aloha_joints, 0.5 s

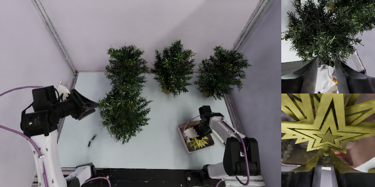R joints 0 88 48 -50 -1 -115, 254 -336 33, 0 1 -100, 91 42 0, 17. L joints 12 69 102 -80 37 -37, 231 240 393, 67 -48 -57, 24 -59 77, 35. Camera -82 33 980, 55 2 -84, 2 -100 -1
[0.217, 1.210, 1.783, -1.395, 0.646, -0.643, 0.40, 0.003, 1.542, 0.840, -0.867, -0.009, -2.012, 0.20]

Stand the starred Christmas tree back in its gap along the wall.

[0.232, 1.238, 1.795, -1.471, 0.702, -0.623, 0.40, 0.001, 1.539, 0.839, -0.871, -0.018, -2.005, 0.00]
